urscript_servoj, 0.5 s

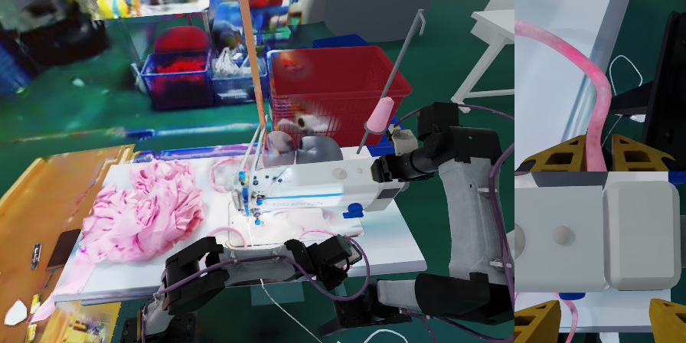R joints -13 77 98 -84 -6 -12, 272 -357 399, 46 0 -89, 0 -100 0, 55. L joints -78 123 88 -17 5 -12, 99 -228 158, 4 -63 -78, -93 -30 20, 12. Camera -91 11 907, 62 -3 -78, -8 -100 -3
servoj([-0.2276, 1.3511, 1.7061, -1.4653, -0.1018, -0.2080]) # right
rq_move(104) # right
servoj([-1.3590, 2.1439, 1.5393, -0.2911, 0.0918, -0.2060]) # left
rq_move(223) # left

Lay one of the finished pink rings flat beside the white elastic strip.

rq_move(103) # right
servoj([-1.3442, 2.3080, 1.7924, -0.3742, 0.1519, -0.1162]) # left
rq_move(255) # left
